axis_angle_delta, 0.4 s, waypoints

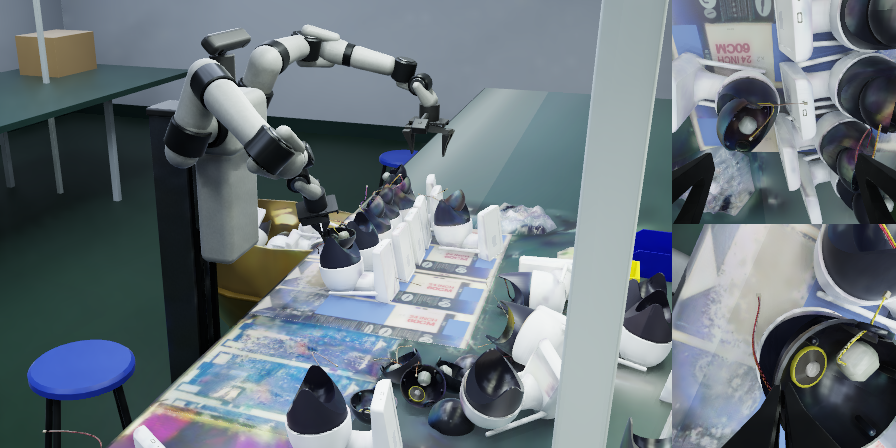R 199 97 159, 4 37 -93, 89 41 20, 2. L 384 455 304, 0 0 -100, -100 4 0, 88. Camera 860 -1660 869, -32 89 -34, 94 34 0

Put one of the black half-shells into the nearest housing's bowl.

right position: -0.4 0.1 -1.0; rotation: -0.14 0.33 -0.93 0.8; gripper: 0.0
left position: 0.0 0.0 0.0; rotation: 0.04 -0.96 0.29 0.6; gripper: 9.0
